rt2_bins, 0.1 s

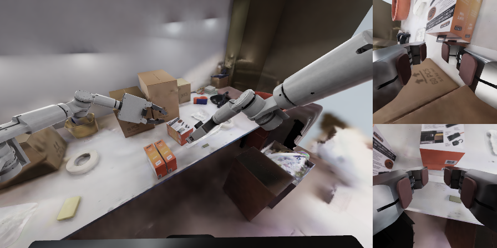R 611 -22 94, 47 34 -82, 67 -74 8, 45. L 787 167 130, 39 -73 -56, -50 34 -79, 45. Base. Camera 56 2 639, 79 1 -62, -1 -100 -2

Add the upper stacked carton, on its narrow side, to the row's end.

0 131 130 125 128 128 128 141 129 124 125 127 128 128 145 128 128 128
